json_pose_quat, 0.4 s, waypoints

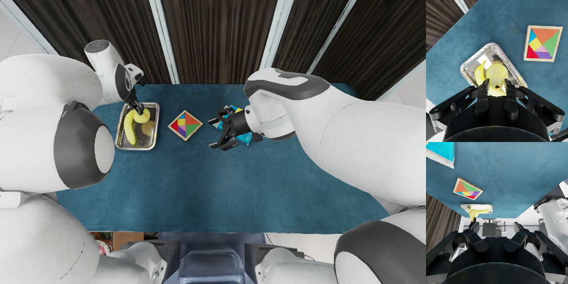R 429 13 216, -7 81 -58, -100 -8 0, 85. L 585 342 119, 0 0 -100, -59 -81 0, 35. Camera 104 -11 869, 41 2 -91, 4 -100 -1
{"right": {"position": [0.429, 0.013, 0.216], "rotation": [0.311, -0.651, 0.603, 0.339], "gripper": 0.085}, "left": {"position": [0.585, 0.342, 0.119], "rotation": [0.001, -0.951, 0.308, -0.002], "gripper": 0.035}}

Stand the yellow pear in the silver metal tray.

{"right": {"rotation": [0.311, -0.651, 0.604, 0.339]}, "left": {"position": [0.583, 0.342, 0.116], "rotation": [0.002, -0.951, 0.308, -0.001], "gripper": 0.000}}
